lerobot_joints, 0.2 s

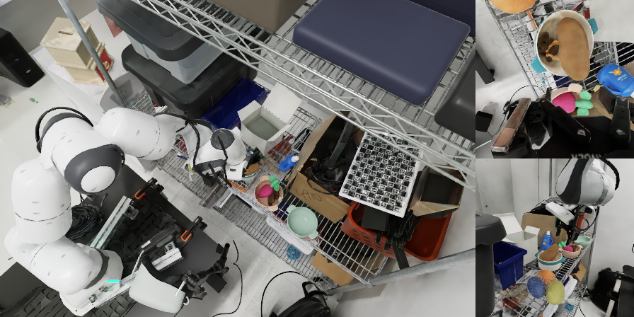R joints 11 32 -21 -120 29 166 71, 635 -143 138, 29 -9 -95, 92 -24 30, 75. Camera 238 -465 1251, 32 31 -89, 67 -74 -2
{"j1.pos": 11.0, "j2.pos": 31.8, "j3.pos": -21.2, "j4.pos": -120.2, "j5.pos": 29.0, "j6.pos": 165.6, "j7.pos": 71.3, "grip.pos": 85}

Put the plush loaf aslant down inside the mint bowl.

{"j1.pos": 17.3, "j2.pos": 32.1, "j3.pos": -23.9, "j4.pos": -120.8, "j5.pos": 29.4, "j6.pos": 167.7, "j7.pos": 79.5, "grip.pos": 84}
